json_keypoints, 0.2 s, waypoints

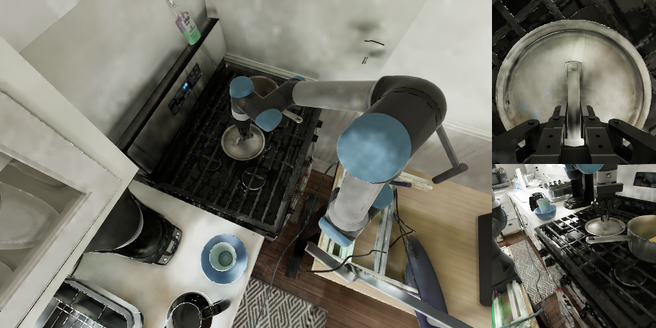R 518 -99 103, -1 0 -100, -80 60 1, 11. Camera 297 397 967, 16 -39 -90, -92 -39 0
{"arm": {"points": [519.6, -99.8, 223.2, 530.7, -108.6, 103.0, 505.7, -90.1, 103.4]}}

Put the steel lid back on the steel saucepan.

{"arm": {"points": [519.9, -100.3, 251.5, 527.8, -106.3, 131.5, 511.7, -94.4, 131.5]}}
